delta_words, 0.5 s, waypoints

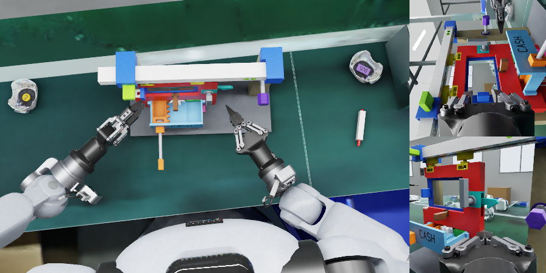R 56 1136 264, -55 8 83, 83 -2 56, 0. L -149 1072 253, 71 -2 71, 2 100 1, 36. Camera 1273, 0 99 17, 100 0 0

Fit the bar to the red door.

R right 98 down 16 near 44 tipnear 12 cw 8 tipright 2 open 25 L right 40 down 11 near 114 tipaway 4 cw 15 tipright 6 close 11
